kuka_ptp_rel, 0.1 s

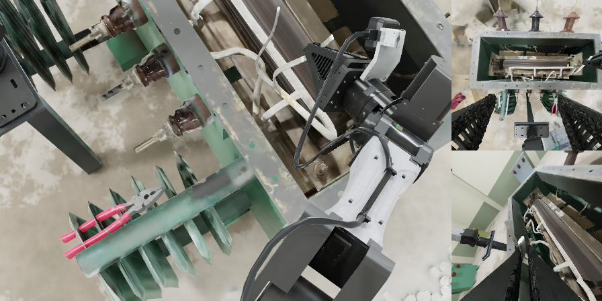R joints 22 126 82 -10 -64 -4, 392 28 931, -8 93 -37, 69 -21 -69, 11. L joints 12 78 99 -84 7 10, 278 331 1156, 46 -2 -89, 0 -100 2, 94. Camera 120 -176 1862, 10 16 -98, 84 -53 0

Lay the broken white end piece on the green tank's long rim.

R: PTP_REL {A1 0.01, A2 0.04, A3 0.10, A4 -0.09, A5 0.06, A6 -0.03}
R: GRIP(0.0)
